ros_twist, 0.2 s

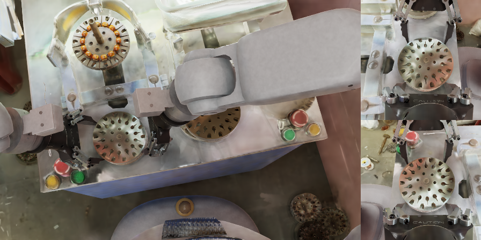R 297 89 29, -6 43 -90, 99 12 0, 79. L 285 181 29, 6 -43 -90, -99 -15 0, 80. Camera 126 13 836, 24 -1 -97, -6 -100 0

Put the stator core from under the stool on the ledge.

right_twist: {linear: {x: 0.000, y: 0.000, z: 0.001}, angular: {x: 0.01, y: 0.00, z: 0.00}}
right_gripper: {position: 0.075}
left_twist: {linear: {x: 0.002, y: 0.001, z: 0.004}, angular: {x: 0.03, y: 0.02, z: -0.01}}
left_gripper: {position: 0.076}
